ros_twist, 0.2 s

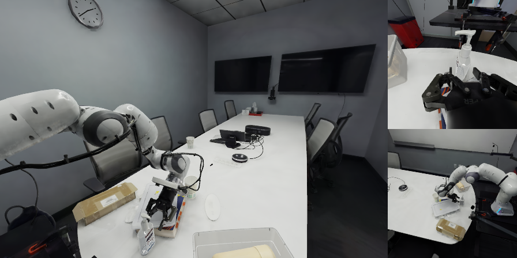R 440 -98 83, -85 -11 -51, -14 99 2, 67. Camera 99 -537 662, 81 52 -28, 54 -84 -2

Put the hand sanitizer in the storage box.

twist: {linear: {x: -0.025, y: -0.001, z: -0.015}, angular: {x: 0.00, y: 0.00, z: 0.00}}
gripper: {position: 0.068}
